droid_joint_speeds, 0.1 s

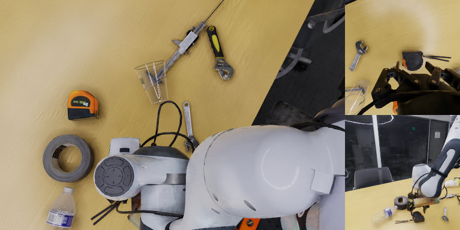R joints -2 16 18 -143 -18 158 46, 445 155 40, 0 0 -100, 23 97 0, 84. Camera 346 121 1000, 10 -17 -98, -85 -52 0

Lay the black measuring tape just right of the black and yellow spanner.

[0.06, 0.09, -0.07, 0.01, -0.09, 0.08, 0.07, 0.00]
